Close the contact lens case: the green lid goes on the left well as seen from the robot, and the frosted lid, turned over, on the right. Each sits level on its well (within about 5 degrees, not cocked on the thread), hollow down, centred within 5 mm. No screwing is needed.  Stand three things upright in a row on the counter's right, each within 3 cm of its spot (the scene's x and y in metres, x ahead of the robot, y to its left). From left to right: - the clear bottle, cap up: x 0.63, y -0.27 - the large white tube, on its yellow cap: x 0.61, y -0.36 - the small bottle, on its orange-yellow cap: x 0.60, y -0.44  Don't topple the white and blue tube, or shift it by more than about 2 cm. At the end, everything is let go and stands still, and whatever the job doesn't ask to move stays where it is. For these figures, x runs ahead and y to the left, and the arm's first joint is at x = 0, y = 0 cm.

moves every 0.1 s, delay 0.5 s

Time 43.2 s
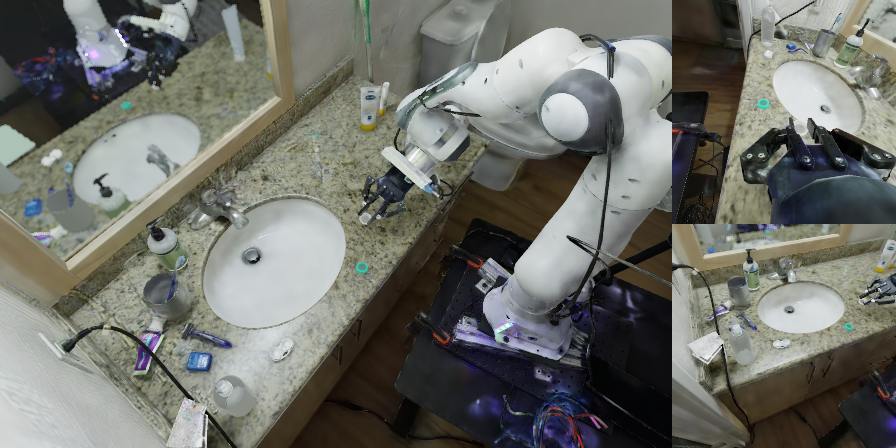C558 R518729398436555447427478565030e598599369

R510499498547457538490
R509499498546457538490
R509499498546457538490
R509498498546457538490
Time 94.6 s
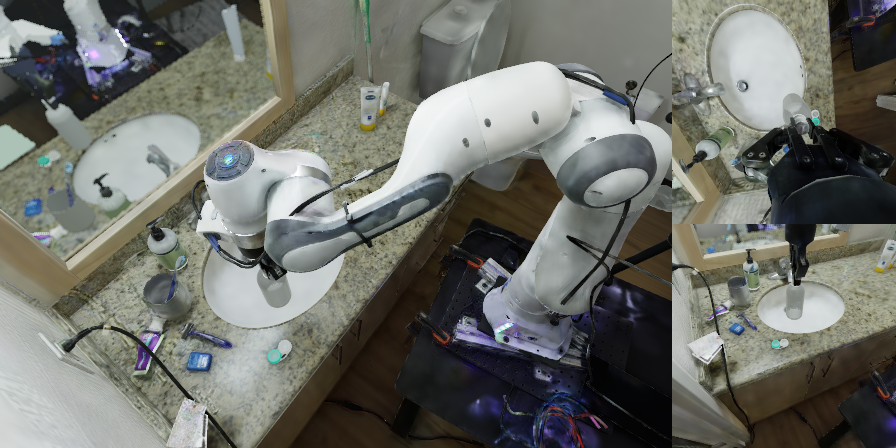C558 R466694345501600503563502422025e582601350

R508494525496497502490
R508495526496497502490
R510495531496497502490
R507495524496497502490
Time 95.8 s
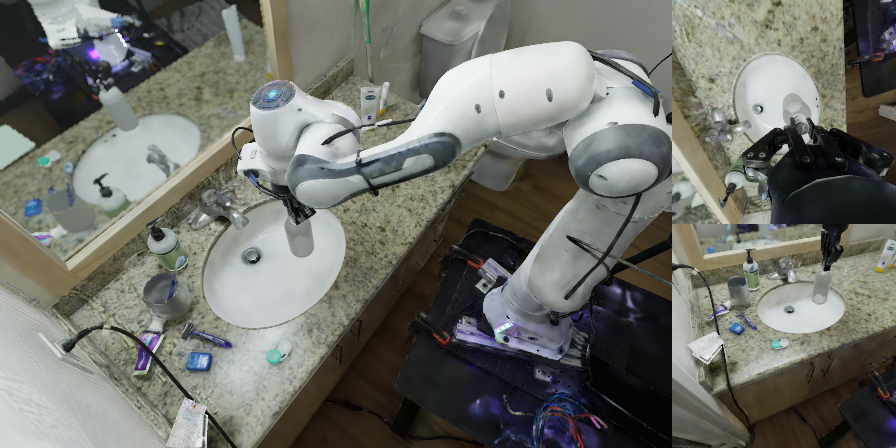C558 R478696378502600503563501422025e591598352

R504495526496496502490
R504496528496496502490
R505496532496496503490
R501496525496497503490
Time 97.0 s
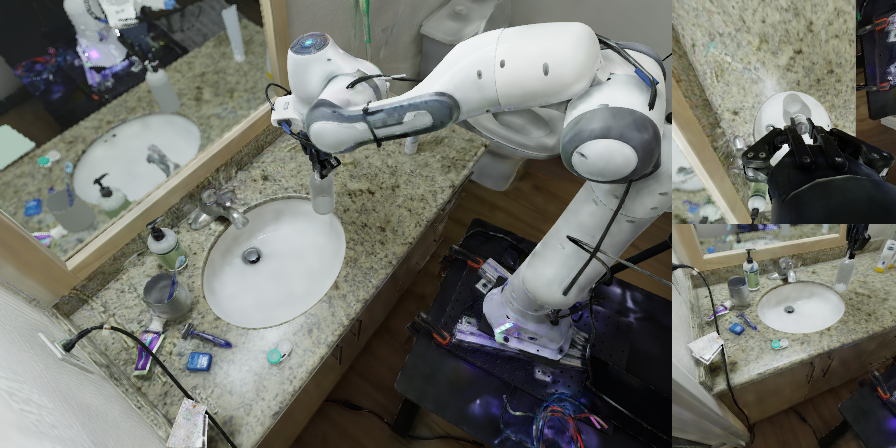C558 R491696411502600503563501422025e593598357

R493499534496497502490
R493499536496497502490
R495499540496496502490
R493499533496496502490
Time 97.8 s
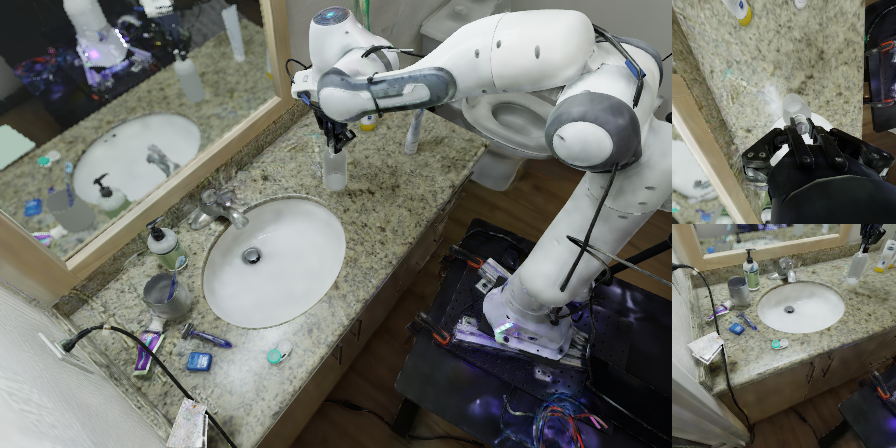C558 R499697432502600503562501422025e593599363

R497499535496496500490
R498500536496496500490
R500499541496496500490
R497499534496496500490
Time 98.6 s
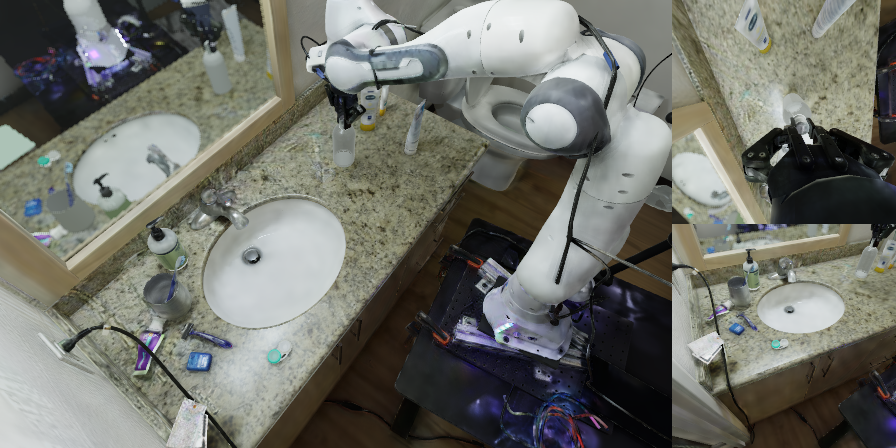C558 R506697455500600503562502422025e590603372

R497509533496496500490
R495513530496496500490
R494515527496496500490
R494514525496496500490
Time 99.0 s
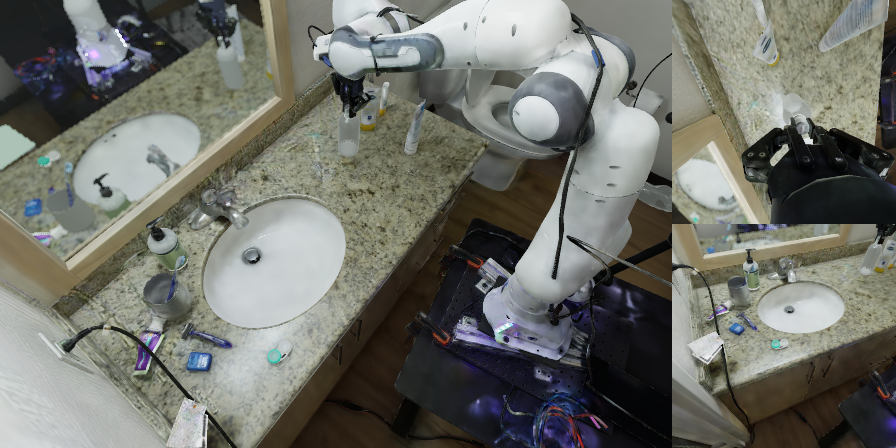C558 R509698465500600503562502422025e588605377

R494512522497496500490
R492508516497496501490
R491508510497496501490
R489508506497496501490
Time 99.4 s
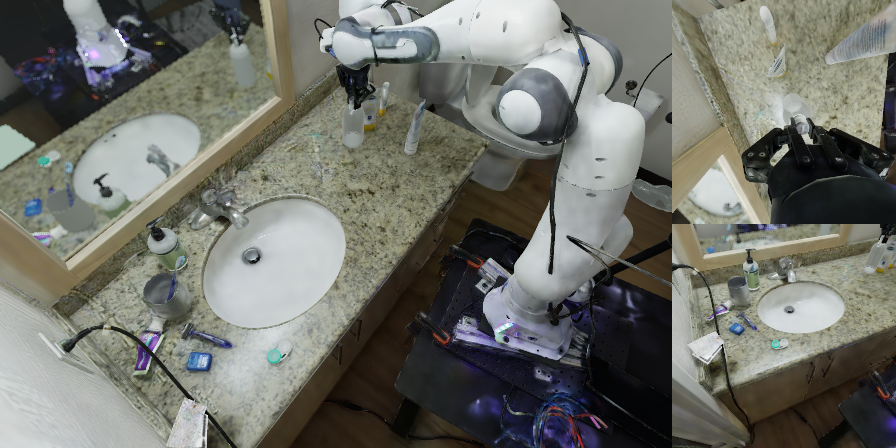C558 R512700475500600503562502422025e587609382

R488509503497496501490
R488510503498496501490
R488509503498496501490
R487509504498496501490
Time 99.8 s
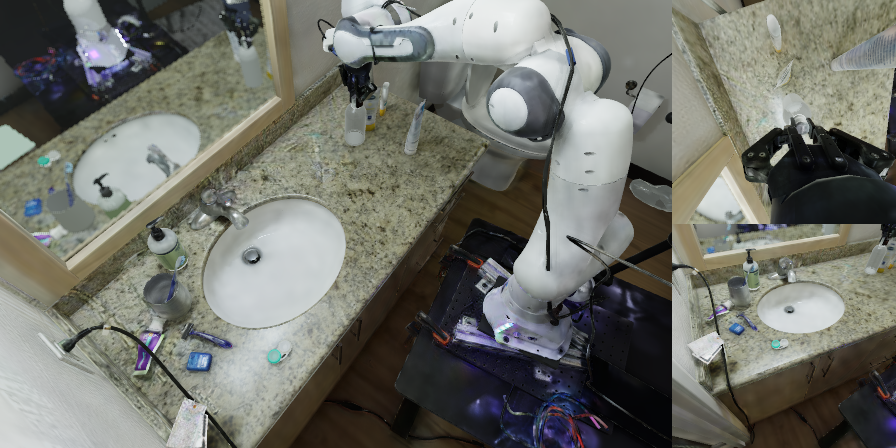C558 R514704480501600502562501421025e585612386

R487510504499496502490
R487508504499496502490
R487506504499496502490
R488504503499496502490
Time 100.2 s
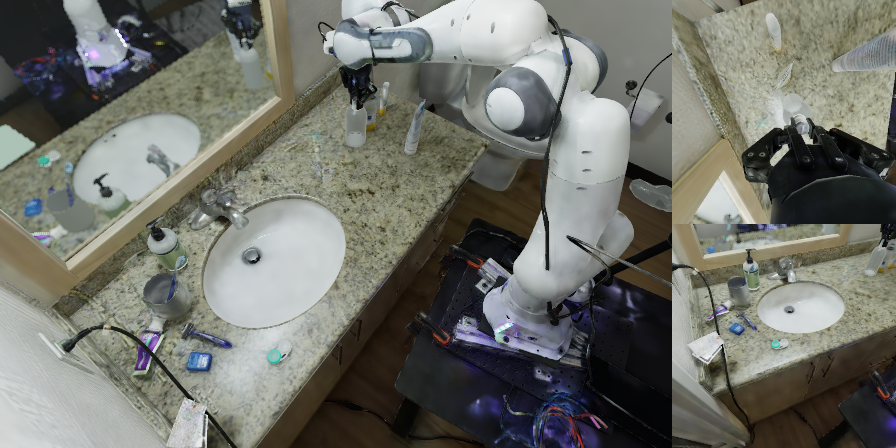C558 R514706481501600501562500421025e585612387

R488503503499496502490
R489503503499496501490
R489503502498496501490
R489502502498496501490
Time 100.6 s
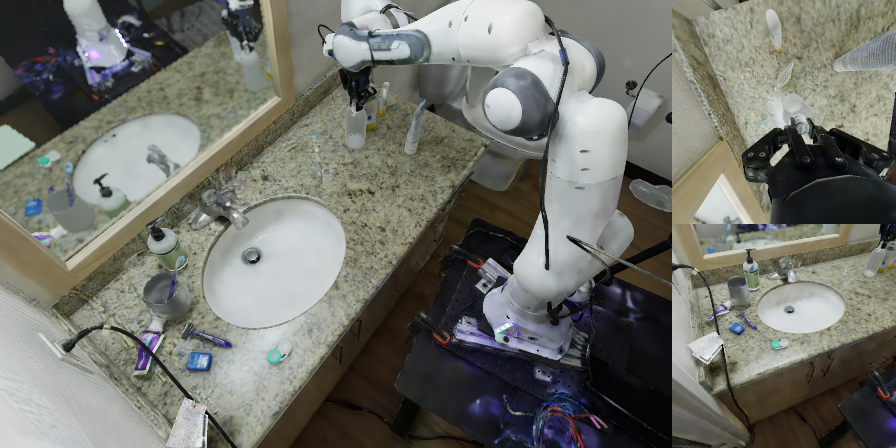C558 R514708481501600501562500422025e585613388

R490502501498498501490
R493502499
R496502497
R499502497
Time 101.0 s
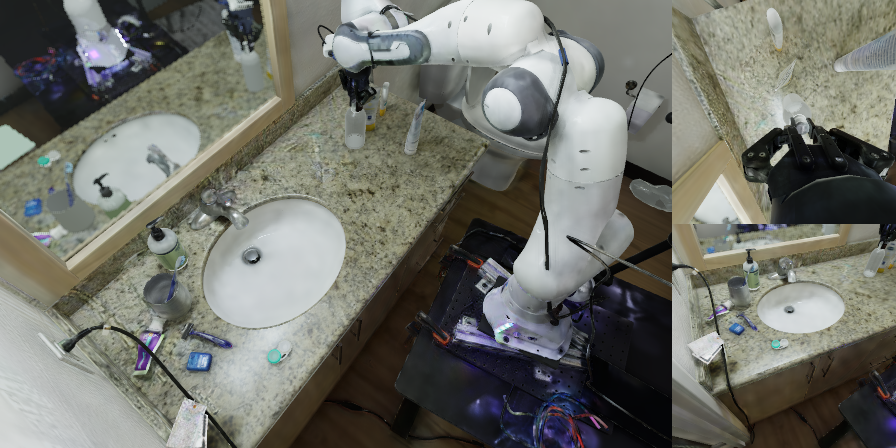C558 R514708481501600501563500422025e584613388

R501502497
R501502497
R502502497
R502502497
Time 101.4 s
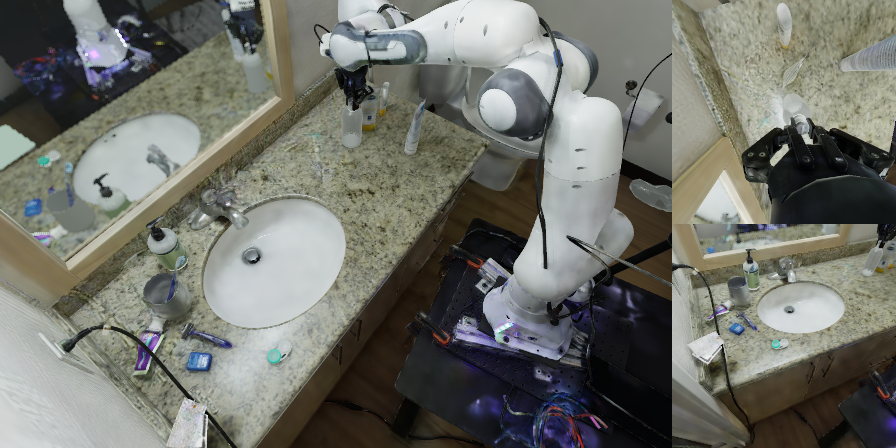C558 R511708482500600501565501424025e583615389

R502502497
R502502498
R502502498500500500527
R502502498500500500527
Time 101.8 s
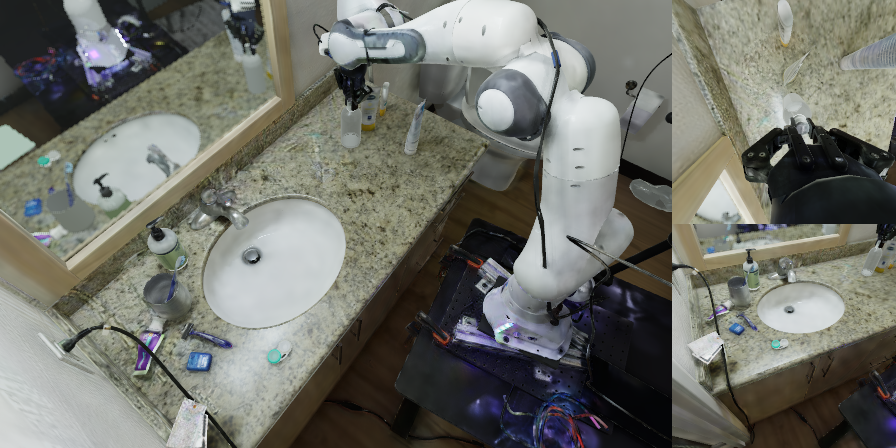C558 R511708482500600500565500424025e583615390

R502502498500500500527
R502500500501500500519
R501497501501500500510
R500495502
R500495503
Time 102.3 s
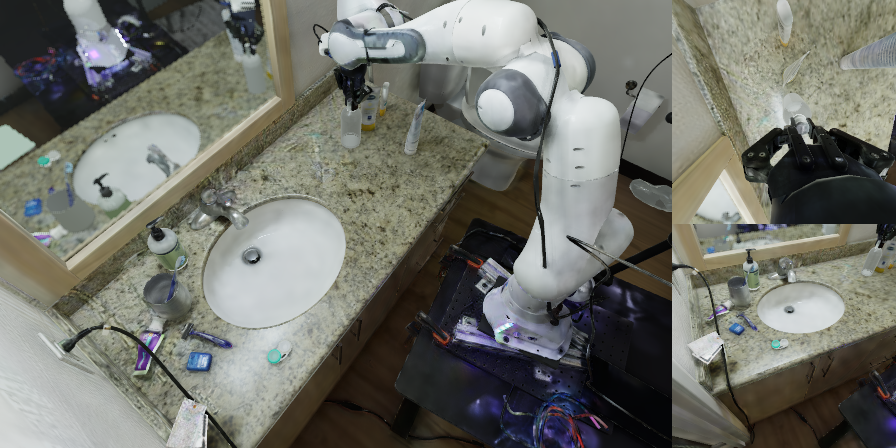C558 R511709482500600499565500424029e583615390

R500495503
R500495503
R500496502
R500498502
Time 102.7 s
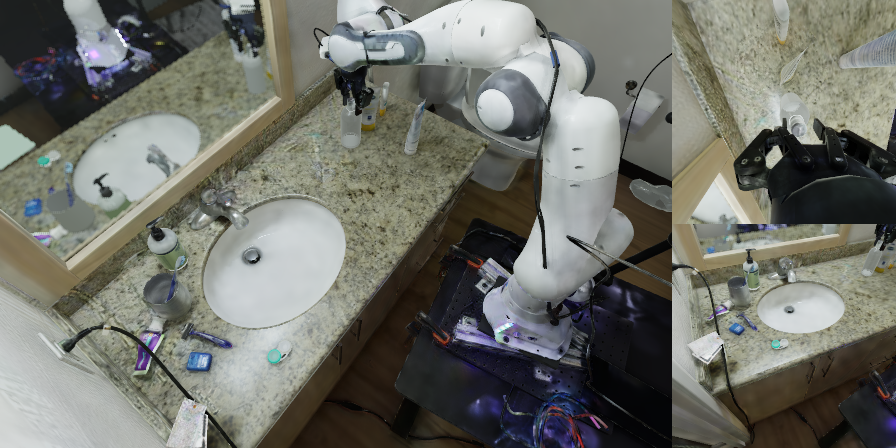C558 R511710481501600498565498424052e583616390

hold
hold
R500491501
R500480502
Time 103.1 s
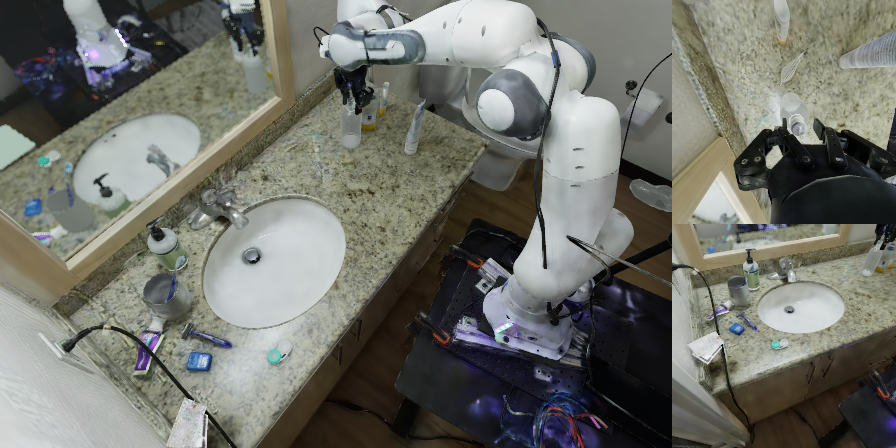C558 R511709481500600499565499424052e583615390

R502463500
R504449497
R513443484
R521443473
R524458468
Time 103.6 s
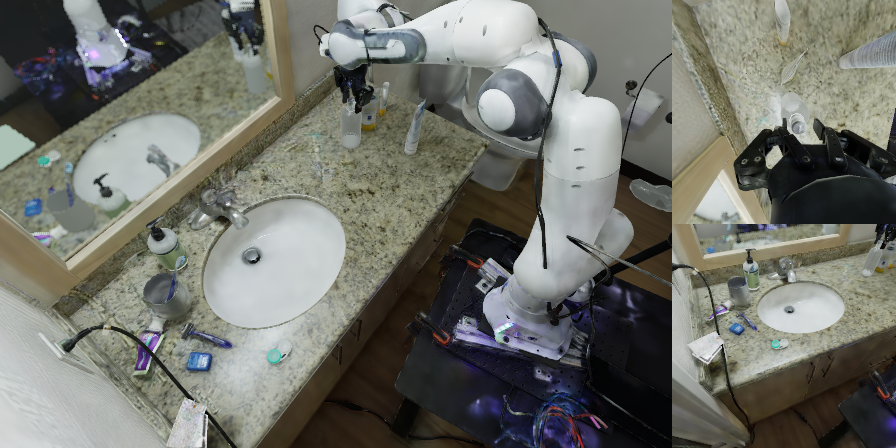C558 R511708482500600499565500424052e583615389

R524474468
R522489471
R519498474
R516501478
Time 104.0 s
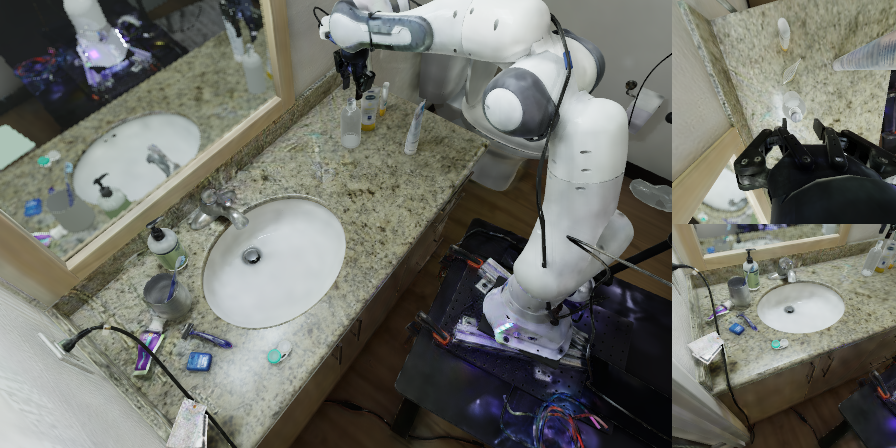C558 R511695481499600501565501424052e585612387

R513501482
R511499484
R510498485
R510498486
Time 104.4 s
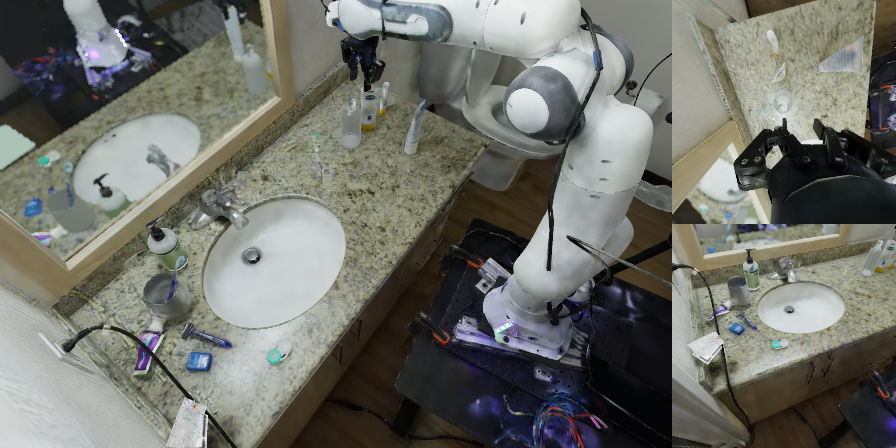C558 R516684475500600502565501424052e590606380

R509498487
R506500489
R504501491
R503502493
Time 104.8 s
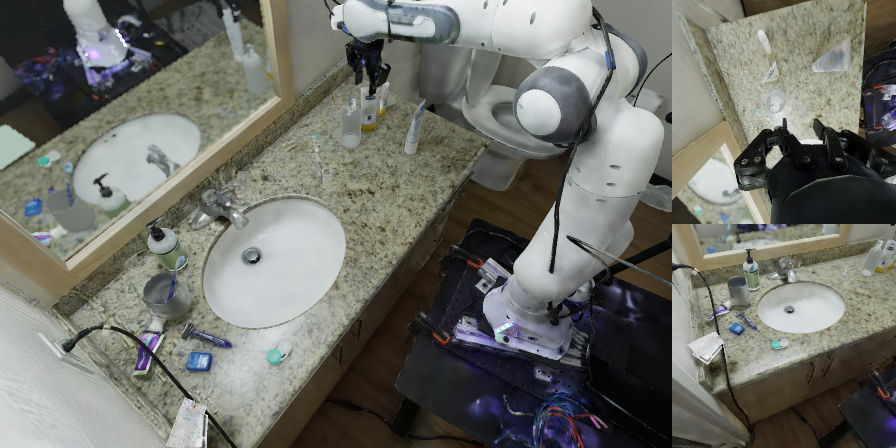C558 R519684471501600501565500424052e592604377

R502502494
R501502495
R501501496
R500500498
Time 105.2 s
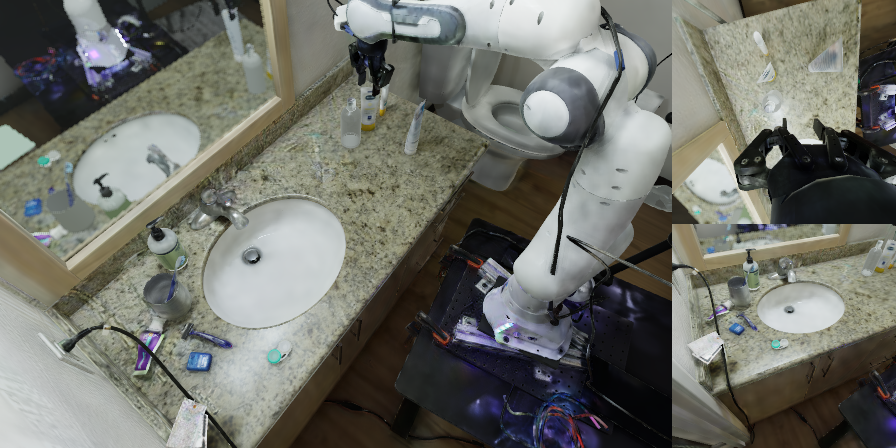C558 R521683469501600501565500424052e593603375

hold
hold
hold
hold
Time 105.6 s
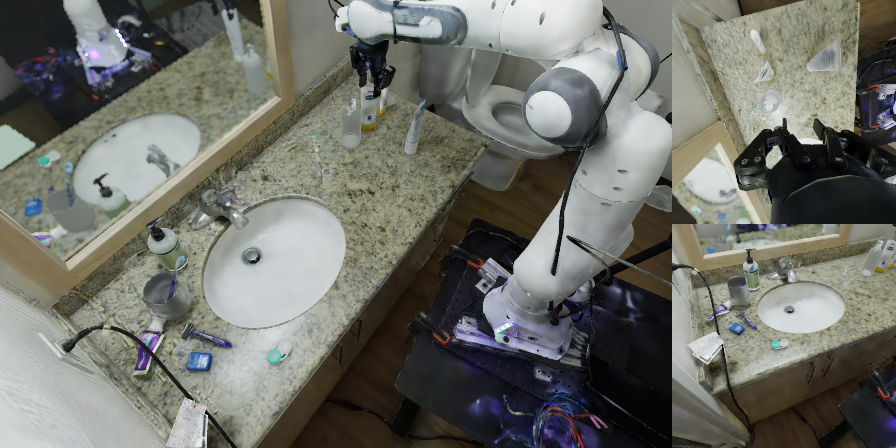C558 R522683468501600499565499424052e594602374

hold
hold
hold
hold
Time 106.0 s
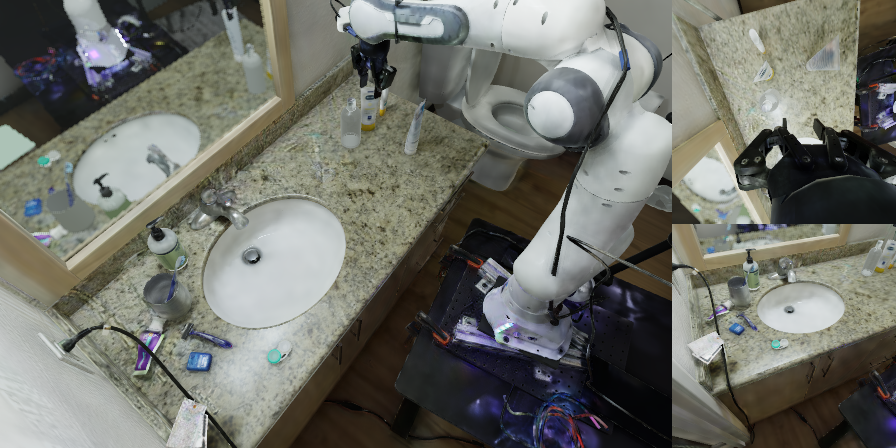C558 R522683468500600499565499424052e594602374

hold
hold
hold
hold
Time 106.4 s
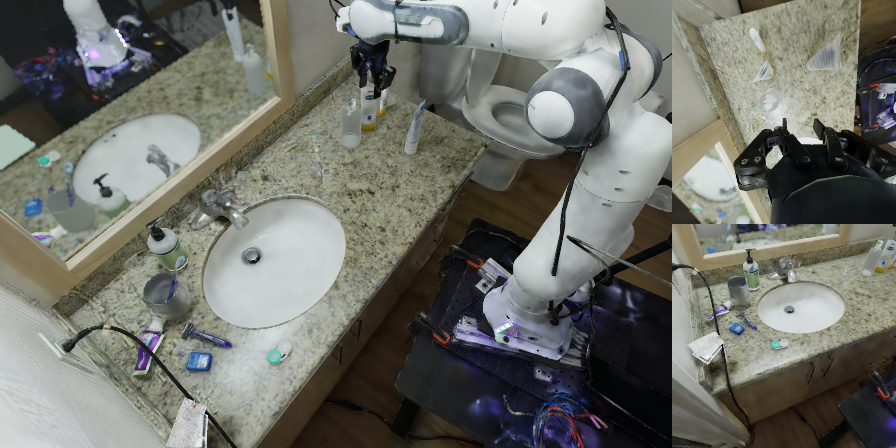C558 R522683468500600499565499424052e594602374

hold
hold
hold
hold
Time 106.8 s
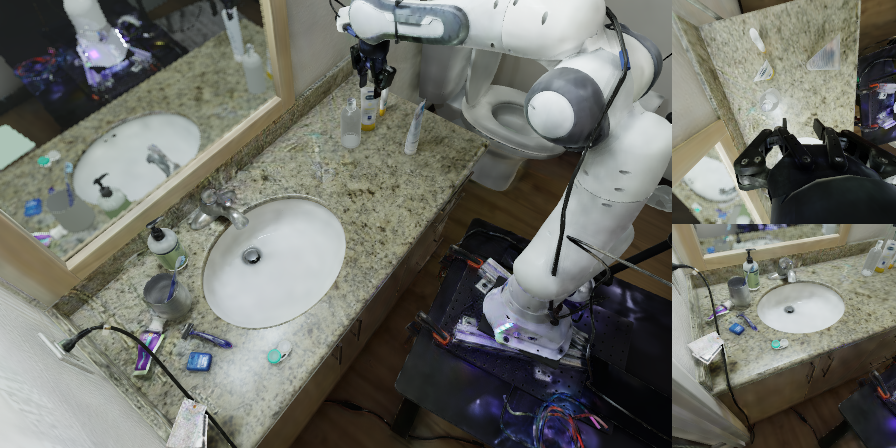C558 R522683468500600499565499424052e594602374

hold
hold
hold
hold
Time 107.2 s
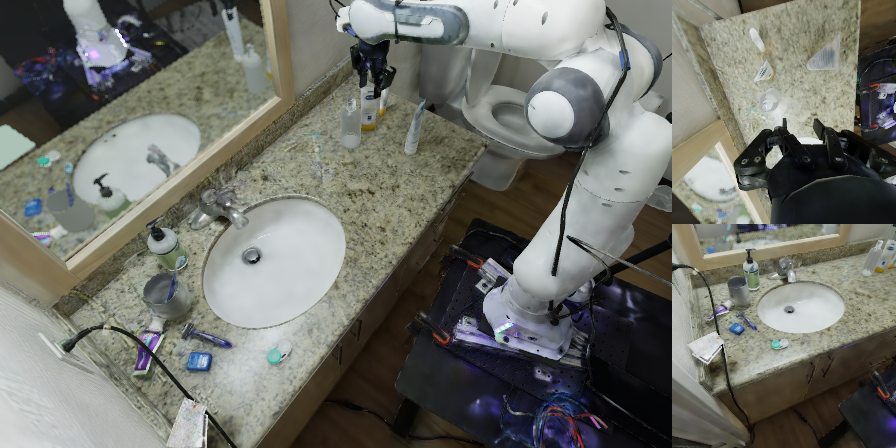C558 R522683468500600499565499424052e594602374

done
